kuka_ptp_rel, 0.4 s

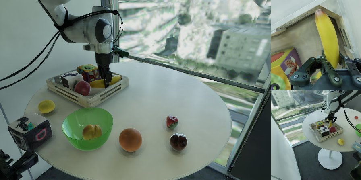R joints -5 48 18 -88 -20 132 -131, 690 118 38, 0 -1 -100, -44 -90 1, 35. Camera 153 -404 430, 73 47 -49, 56 -83 4

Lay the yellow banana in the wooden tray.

PTP_REL {A1 -0.26, A2 -0.33, A3 0.08, A4 -1.16, A5 -0.25, A6 0.84, A7 0.20}
GRIP(0.3)
